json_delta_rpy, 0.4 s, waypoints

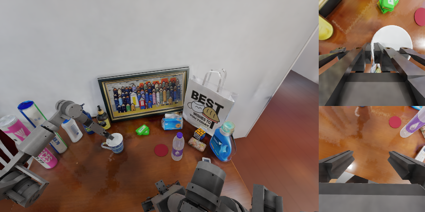R 298 7 206, 37 21 -91, 49 -87 0, 74. L 643 303 95, 19 -33 -93, -61 -78 15, 5. Base. Camera 104 0 860, 73 1 -69, 0 -100 -1

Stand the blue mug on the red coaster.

{"right": {"position": {"x": 0.0, "y": -0.1, "z": 0.1}}, "left": {"position": {"x": -4.0, "y": -1.9, "z": 18.5}, "rotation": {"roll": 0.7, "pitch": 0.4, "yaw": 0.0}, "grip": 0.00}}
